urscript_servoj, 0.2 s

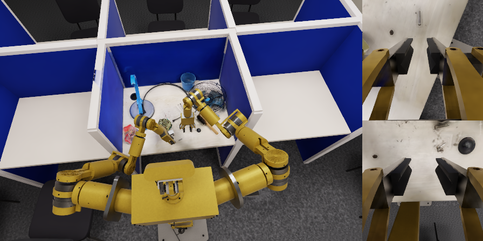R joints -36 92 64 -55 19 107 38, 454 -112 74, 1 0 -100, 0 -100 0, 36. L joints -118 -108 -82 84 3 -102 -142, 393 -3 60, 11 -28 -95, -92 -39 1, 21. Camera -176 -34 1444, 46 -3 -89, -10 -100 -2
servoj([-0.6243, 1.6130, 1.1227, -0.9627, 0.3260, 1.8600, 0.6703]) # right
rq_move(155) # right
servoj([-2.0548, -1.8892, -1.4269, 1.4627, 0.0441, -1.7733, -2.4800]) # left
rq_move(197) # left

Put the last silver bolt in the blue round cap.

rq_move(148) # right
servoj([-2.0545, -1.8876, -1.4275, 1.4606, 0.0323, -1.7662, -2.4735]) # left
rq_move(194) # left
